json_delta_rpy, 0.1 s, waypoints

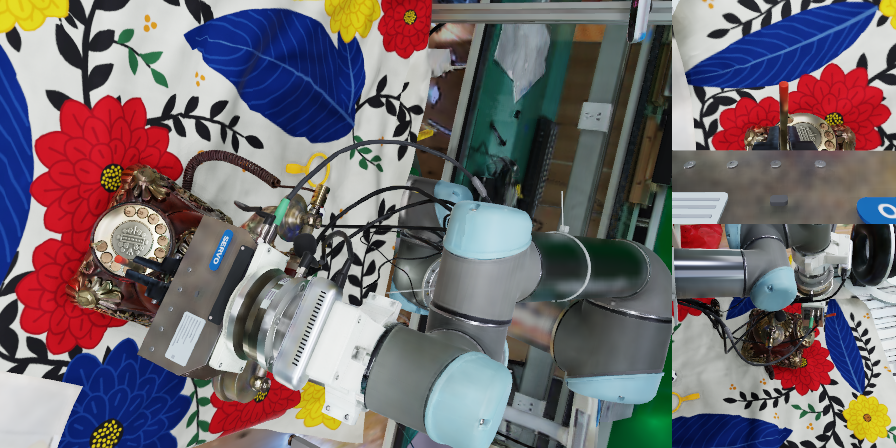R 694 85 142, 19 -8 -98, -37 -93 0, 6. Camera 1075 -57 649, -81 10 -58, -59 -17 79

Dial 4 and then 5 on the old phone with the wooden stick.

{"arm": {"position": {"x": 15.7, "y": 3.1, "z": -13.2}, "rotation": {"roll": -0.4, "pitch": -0.8, "yaw": 0.0}, "grip": 0.00}}
